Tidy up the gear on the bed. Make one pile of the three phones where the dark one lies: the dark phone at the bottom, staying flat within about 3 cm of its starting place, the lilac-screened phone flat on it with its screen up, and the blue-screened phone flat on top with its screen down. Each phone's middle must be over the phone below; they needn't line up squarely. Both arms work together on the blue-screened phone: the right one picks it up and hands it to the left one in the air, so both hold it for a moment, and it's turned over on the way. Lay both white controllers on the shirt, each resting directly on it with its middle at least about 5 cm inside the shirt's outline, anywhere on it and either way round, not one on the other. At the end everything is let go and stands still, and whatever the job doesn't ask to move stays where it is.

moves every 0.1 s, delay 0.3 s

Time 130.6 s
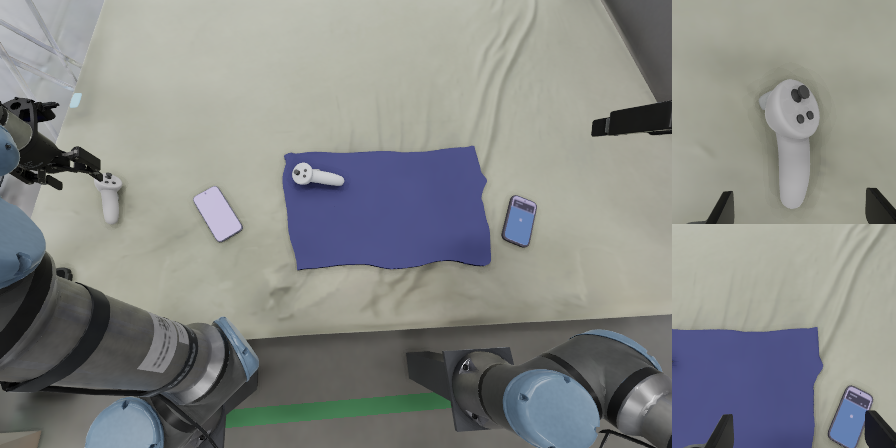C570 R598580315495586551600501509087 L353663334500600500597500526087

L502513498500499500470
L502526496500498500470
L503539495500497500490
L502550495500497500482
L502558496
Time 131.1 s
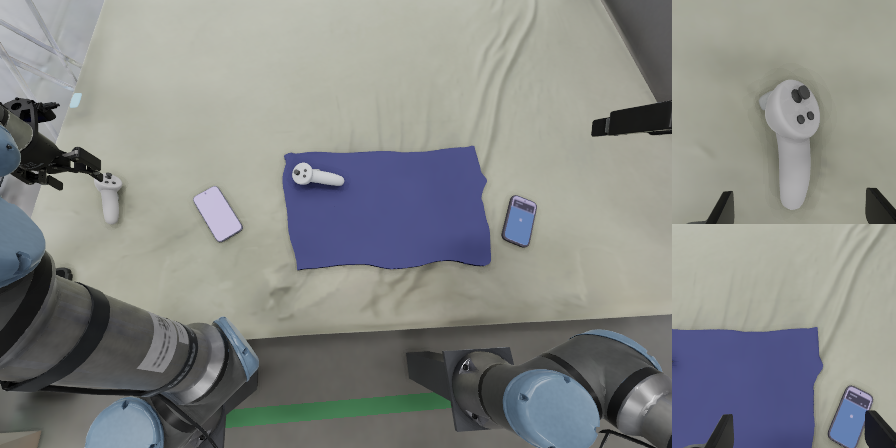C570 R598580315495586551600501509087 L353664334500600500597500526081

L502555497
L501550498
L501539498
L501530499
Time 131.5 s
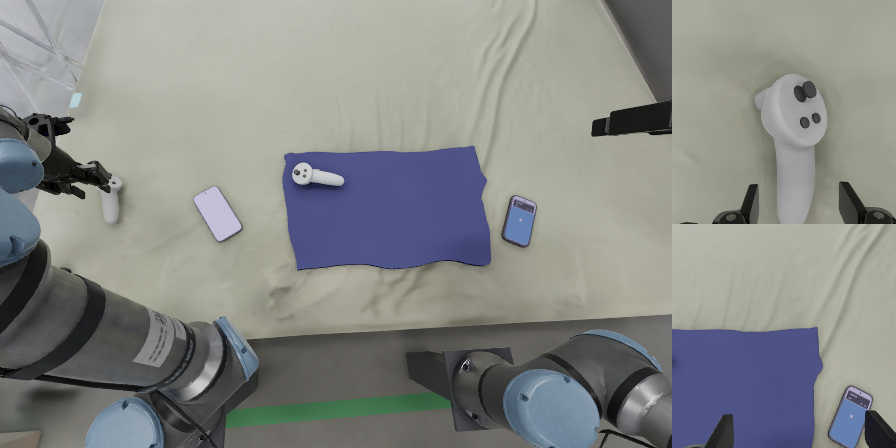C570 R598580315495586551600501509087 L354673333500600500596500528057

L501519499500499500460
L501511499500499500460
L501505499500499500460
L500502499
